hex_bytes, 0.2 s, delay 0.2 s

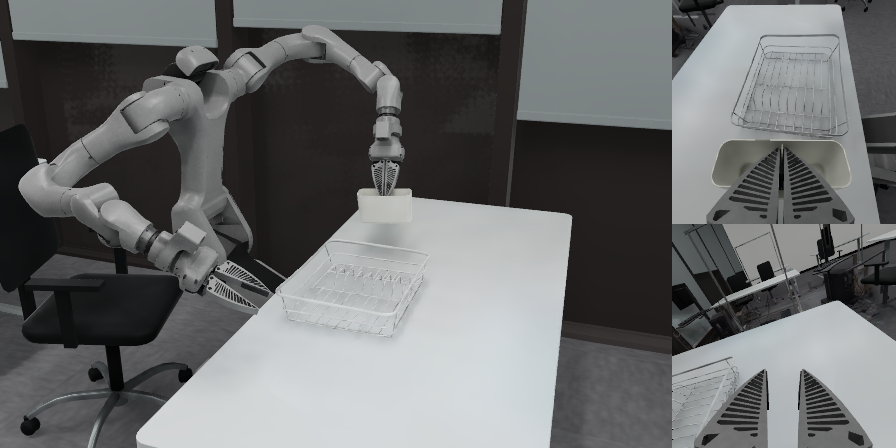R -162 637 1291, 88 43 -19, -35 33 -88, 42. L 138 614 1905, -7 82 -56, -98 7 21, 2. Camera 813, 0 34 94, 100 0 0

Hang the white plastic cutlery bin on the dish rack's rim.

800800800800800800A298237EC7ED80E80280BFFF
